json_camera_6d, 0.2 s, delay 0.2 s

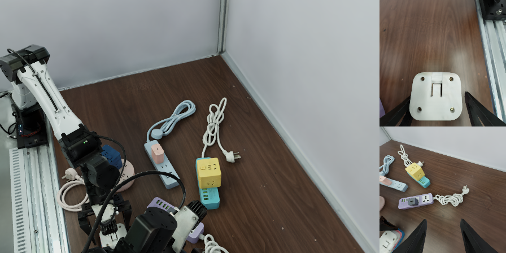R -2 240 746, 52 6 85, 71 51 -48, 59. L -201 274 928, 21 96 17, -93 25 -27, 83. Camera 896, 0 -69 -73
{"right": {"position": [-0.002, 0.240, 0.746], "rotation": [0.466, -0.856, -0.226, 0.713, 0.514, -0.477], "gripper": 0.059}, "left": {"position": [-0.201, 0.274, 0.928], "rotation": [0.305, 0.101, -0.947, -0.930, 0.247, -0.274], "gripper": 0.083}}

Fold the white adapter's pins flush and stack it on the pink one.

{"right": {"position": [-0.002, 0.240, 0.746], "rotation": [0.466, -0.856, -0.226, 0.713, 0.514, -0.477], "gripper": 0.060}, "left": {"position": [-0.195, 0.246, 0.896], "rotation": [0.271, 0.029, -0.962, -0.931, 0.261, -0.254], "gripper": 0.084}}
